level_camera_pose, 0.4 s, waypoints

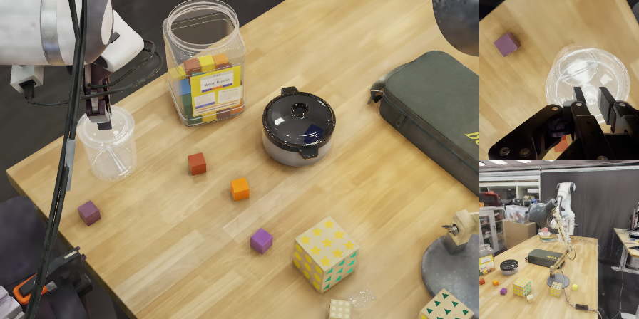R -217 878 782, 0 100 0, -11 0 99, 20. Camera 1000, 0 78 62, 100 0 0
R446720445500600500489500599020

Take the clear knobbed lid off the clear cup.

R450710441500600500489500599000
